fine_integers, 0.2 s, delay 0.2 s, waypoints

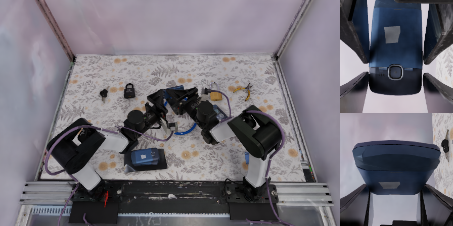R 363 15 174, 81 59 1, -1 3 -100, 58. L 351 46 175, 74 -67 -4, -5 1 -100, 57. Camera -176 -5 950, 50 2 -86, 1 -100 -2
36258,1452,17376,-14241,7451,-7122,5793,35100,4625,17545,-8100,17662,-17124,5736

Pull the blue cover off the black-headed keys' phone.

35436,1026,17737,-13778,6929,-7376,1662,36114,5770,17690,-9901,17734,-17051,1667
